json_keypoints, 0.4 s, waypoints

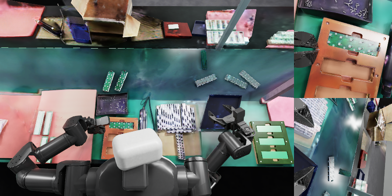R 381 -446 237, 77 31 -56, 37 -93 -1, 92. L 293 249 67, 4 -26 -97, -99 -15 0, 4. Camera 38 -44 1337, 35 0 -94, -2 -100 -1
{"right": {"points": [289.1, -483.2, 304.8, 360.2, -393.5, 238.0, 401.8, -497.9, 236.6]}, "left": {"points": [288.8, 279.8, 183.3, 281.6, 247.0, 67.5, 305.1, 250.7, 67.4]}}

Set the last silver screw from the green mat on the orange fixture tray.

{"left": {"points": [291.8, 266.9, 167.6, 283.8, 235.8, 51.5, 303.8, 237.0, 51.5]}}
